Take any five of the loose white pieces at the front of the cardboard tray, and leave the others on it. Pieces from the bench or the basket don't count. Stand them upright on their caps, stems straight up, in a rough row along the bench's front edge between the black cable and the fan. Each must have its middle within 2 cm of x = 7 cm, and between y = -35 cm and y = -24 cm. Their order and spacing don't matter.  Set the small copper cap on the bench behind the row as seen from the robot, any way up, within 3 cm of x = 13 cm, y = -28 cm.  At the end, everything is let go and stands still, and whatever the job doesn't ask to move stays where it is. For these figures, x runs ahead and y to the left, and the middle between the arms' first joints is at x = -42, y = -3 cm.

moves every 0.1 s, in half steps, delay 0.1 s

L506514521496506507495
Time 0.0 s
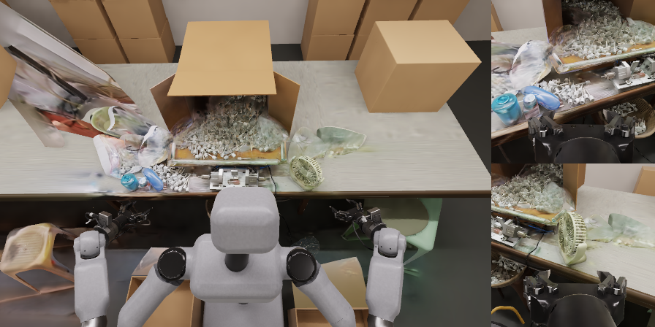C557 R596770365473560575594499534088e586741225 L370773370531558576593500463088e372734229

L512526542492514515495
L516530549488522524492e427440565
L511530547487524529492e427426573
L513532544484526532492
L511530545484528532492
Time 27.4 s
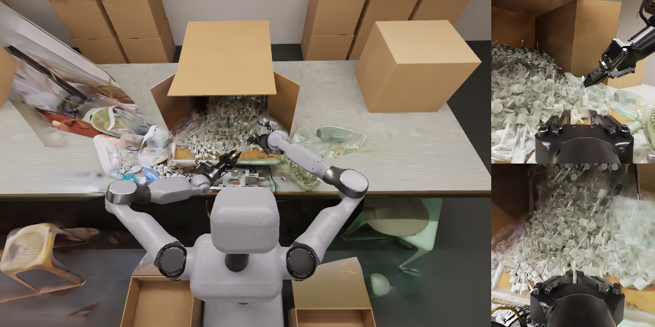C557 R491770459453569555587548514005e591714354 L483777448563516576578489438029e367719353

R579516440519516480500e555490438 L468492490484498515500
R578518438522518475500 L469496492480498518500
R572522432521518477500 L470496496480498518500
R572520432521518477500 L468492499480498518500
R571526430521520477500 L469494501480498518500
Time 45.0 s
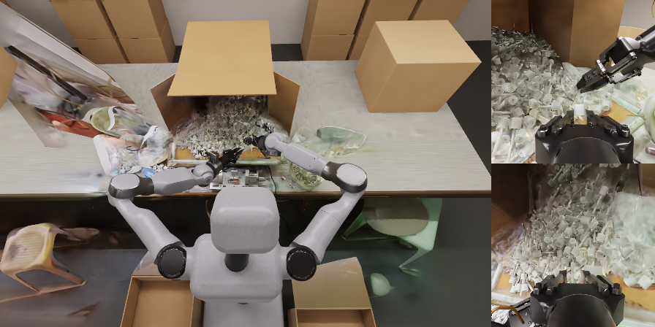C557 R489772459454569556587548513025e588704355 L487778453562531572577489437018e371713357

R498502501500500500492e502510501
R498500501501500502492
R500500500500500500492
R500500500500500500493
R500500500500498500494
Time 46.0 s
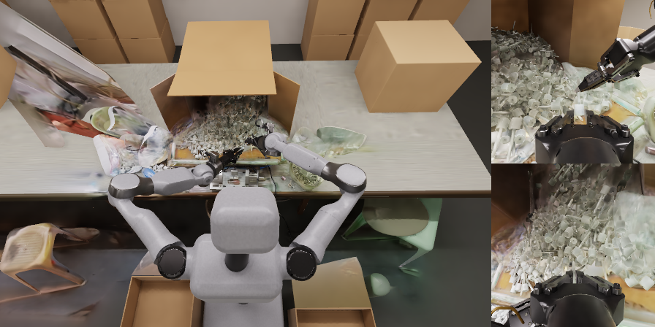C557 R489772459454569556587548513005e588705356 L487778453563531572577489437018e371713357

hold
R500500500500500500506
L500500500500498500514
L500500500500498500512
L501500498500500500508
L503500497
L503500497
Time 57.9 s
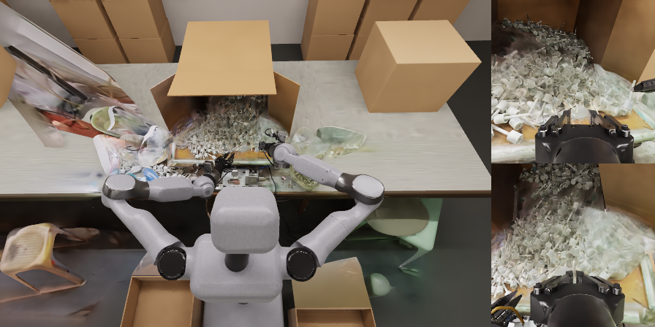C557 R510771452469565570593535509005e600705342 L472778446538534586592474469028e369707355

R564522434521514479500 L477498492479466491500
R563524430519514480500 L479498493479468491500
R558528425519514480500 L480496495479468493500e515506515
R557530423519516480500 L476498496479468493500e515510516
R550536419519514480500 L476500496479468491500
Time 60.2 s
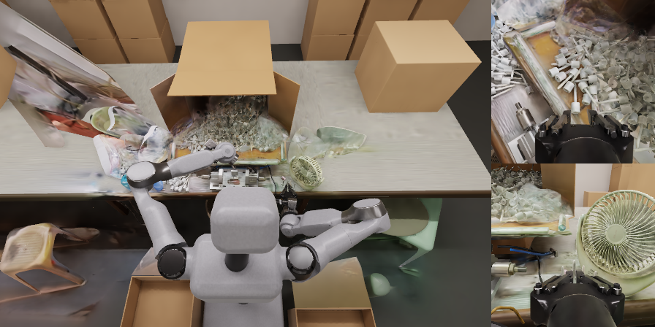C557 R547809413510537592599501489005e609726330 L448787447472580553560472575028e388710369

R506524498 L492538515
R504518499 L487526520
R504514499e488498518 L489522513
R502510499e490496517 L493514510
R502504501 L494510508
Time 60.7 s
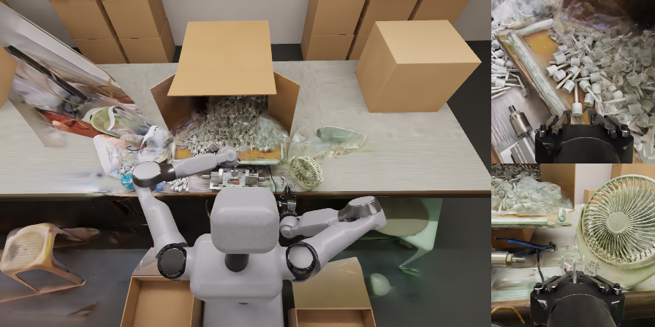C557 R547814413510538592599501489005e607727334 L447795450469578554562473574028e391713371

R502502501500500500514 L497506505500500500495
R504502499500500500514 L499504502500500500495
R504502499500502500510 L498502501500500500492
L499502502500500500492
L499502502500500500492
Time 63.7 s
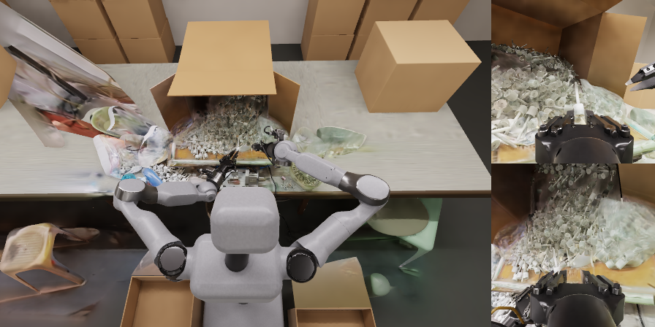C557 R499763445457569558588545513025e600699341 L481778451552505585584480450017e371724358

R476522546e474526539 L540498516520524505500
R489524520 L526496511511514503500
R493506506 L505500509
R499496502
L502496501
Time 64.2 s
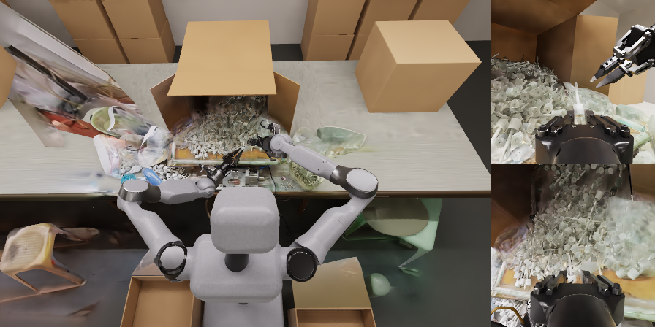C557 R494765452454569556587547513025e594701349 L487778453563499578577489438017e373728359

L502496501
L502496501
hold
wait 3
R486508516
R473518535
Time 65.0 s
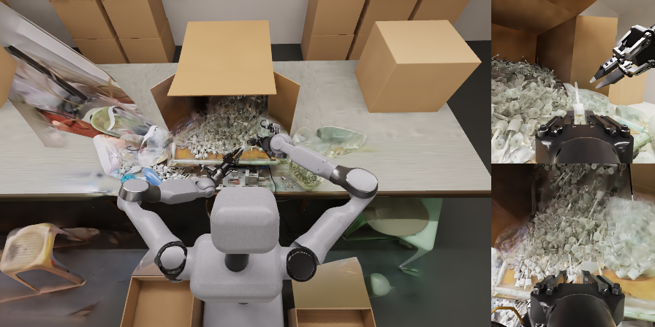C557 R494765453454569556587548513025e594701349 L487778453563498578577489438017e373728359

R474526534
R485528527
R493522519
R495518512
R500510506498500501495e497514505
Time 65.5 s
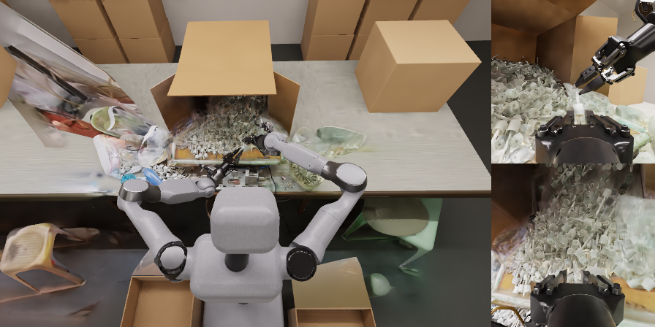C557 R488770459454569556587548513025e588703355 L487778453563498578577489438017e373728359

R502506501498500501495e501514502
R504502501498500501492
R506502500499500498492
R504502501499502498492
R504502501500502500493
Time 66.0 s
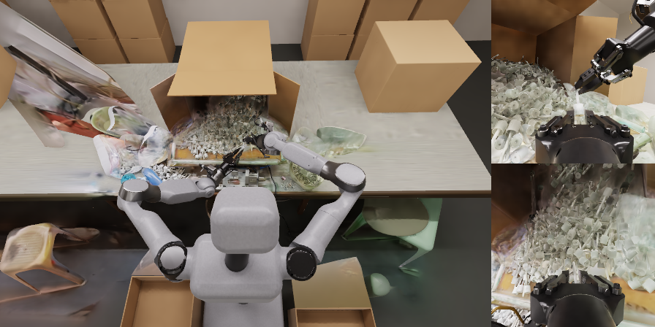C557 R488771460454569556587548513016e587705356 L487778453563498578577489438017e373728359

R500502500500500500494
R502502499500500500495
R502502499500500500495
R500502500500500500495
hold
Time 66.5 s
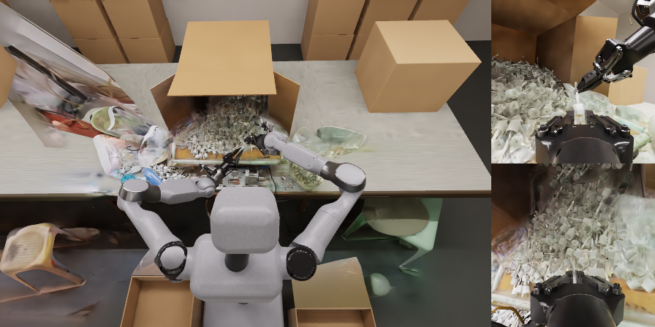C557 R488771460454569556587548513006e588705356 L487778453563498578577489437017e373728359

hold
hold
R499500498500500500506 L500500500500500500514
L500500500500500500512
L500500500500500500509
hold
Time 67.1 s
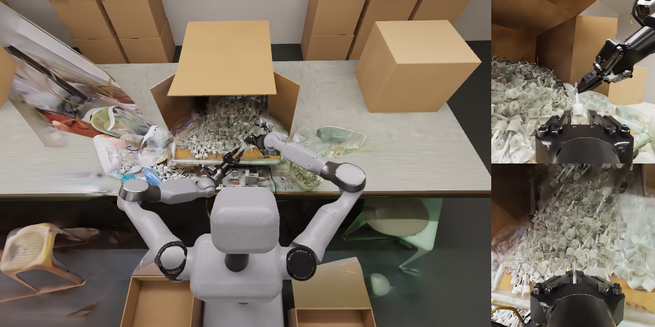C557 R488771460454569556587548513005e588705356 L487778453563499578577489438027e373728359

hold
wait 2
R503496503 L487500485
R504492507 L477502471
R519482507 L478504473
R533472505 L488502481
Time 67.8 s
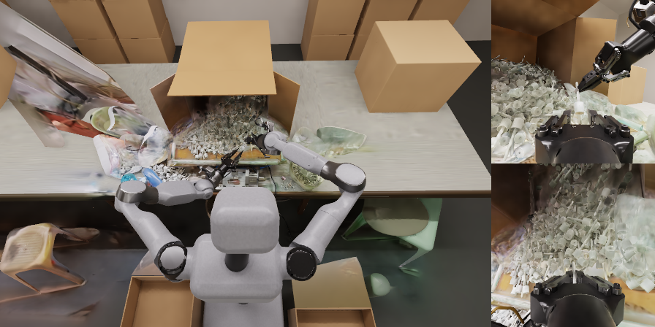C557 R488771460454569556587548513005e588705356 L485778451563498578577489438028e371727357

R562482482510506493500 L489498484e485508484
R580500460520510484500 L486498481e482508482
R581520433523512479500 L481498478
R577522428527512478500 L481496476
R573524421528512475500 L476494476
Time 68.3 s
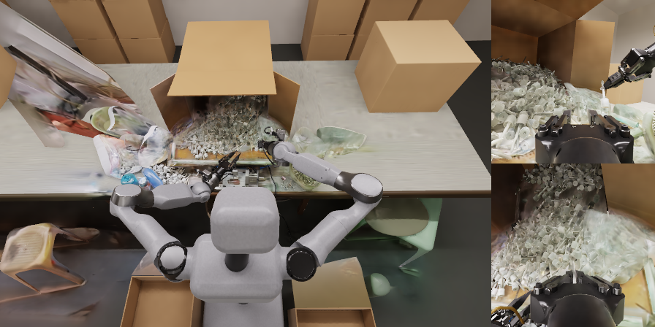C557 R509770454469564570593535510005e600705343 L481777446563498578577489438028e366727353

R572528417526514476500 L474492474
R559532408527512478500 L471488471
R554536404527512478500 L468486468
R539546395524512476500 L468486468
R529548392524514476500 L468486468
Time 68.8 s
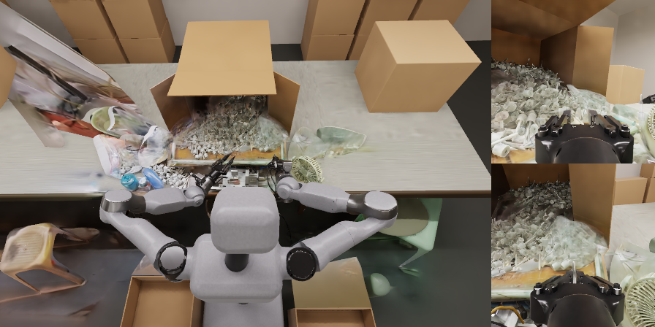C557 R529775434494545589599510502005e609711330 L473775440562498578578489438028e360725345

R522572396515508485500e502550501 L470488469
R519592405505502495500e507552490 L471488471
R525606443 L476490474
R517614472 L476490476
R515596494 L481492478
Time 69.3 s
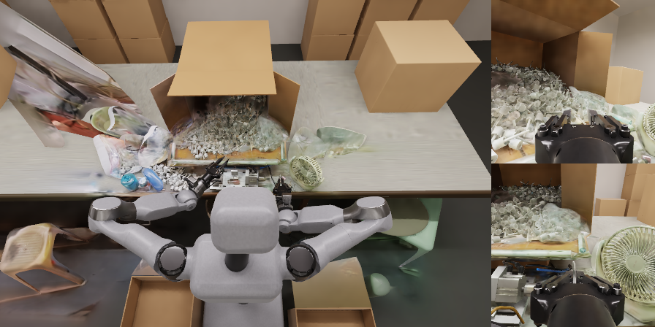C557 R535792414503535594600501497005e610721330 L466772434562498578578489438028e354722337

R513580496 L482492482
R506540500 L492496488
R504514499e495496510 L498498492
Re496490507 L501500496
hold
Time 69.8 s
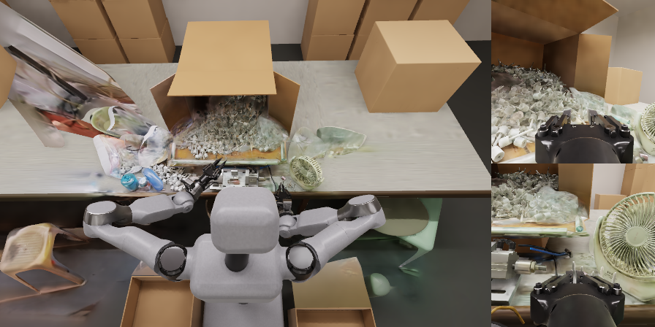C557 R538807413503536593600501496005e607727335 L463771431563498578577489438028e351721332

hold
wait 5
R500514500
R500526500
R502528499
R502524499
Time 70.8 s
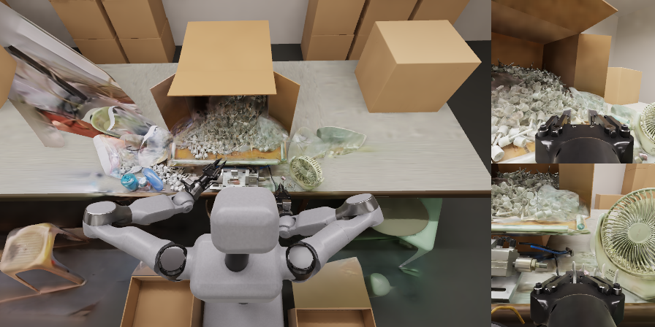C557 R537810413503536593600501497005e605728337 L463771430563498578577489438028e351721332

R502518499
R501514498
R499510498e495496510
R499508498e495494510
R500504500500498500514
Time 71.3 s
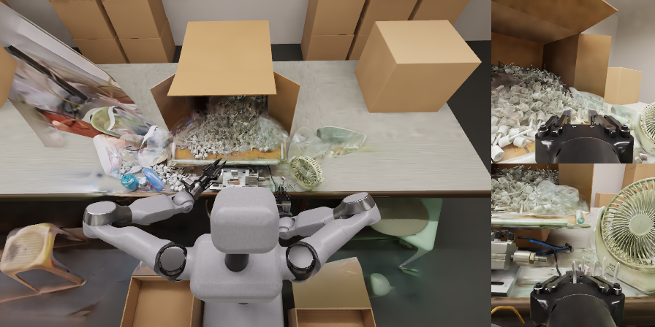C557 R537813413503536593600501496005e604729339 L463771430563498578577489438028e351721332

R502504499500500500513
R504502499499500498510
hold
hold
hold
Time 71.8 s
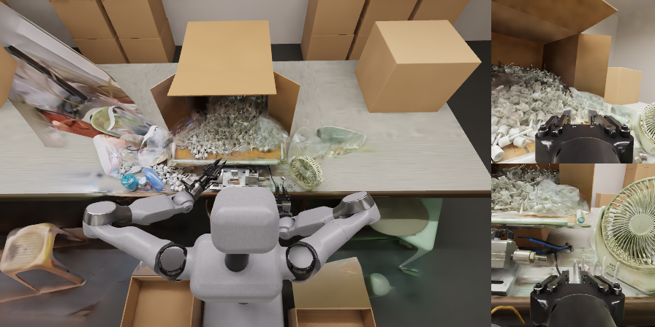C557 R537814413503536593600500497017e604728338 L463771430563498578577489438028e351721332

hold
R501492487
R499484475
R500478463488498501500
R497474455477496500500
R498466457473494501500
R498470457467494501500
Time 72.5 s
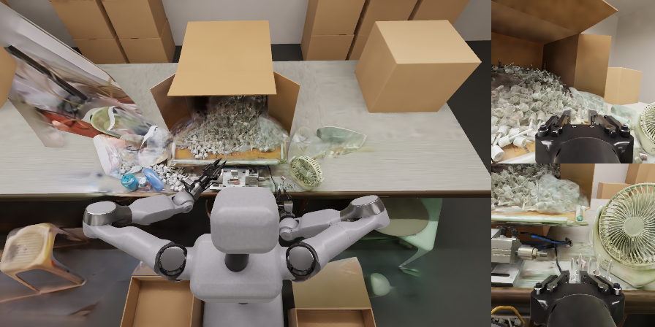C557 R538810406502544590600499498017e608724333 L463771430563498578577489438028e351721332

R504468462467494501500
R500464465467492501500
R507464465471494502500
R504462470478496502500
R504478484490498501500
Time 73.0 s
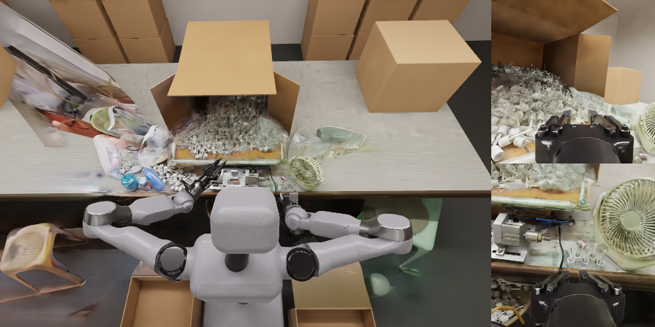C557 R540804393497572569600500505017e617714309 L463771430563498578577489438028e351721332

R499484502
R500498500
hold
hold
hold
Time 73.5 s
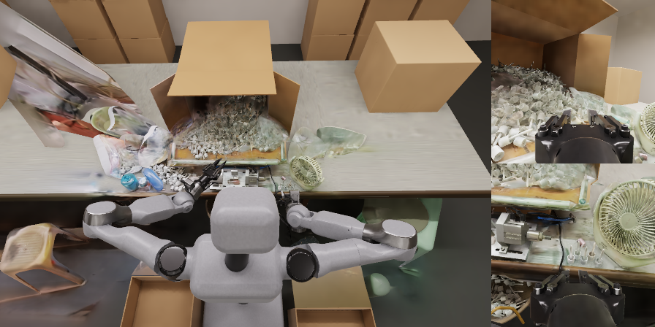C557 R540802392496573568600500506017e618714304 L463771430563498578577489438028e351721332

hold
hold
hold
hold
hold
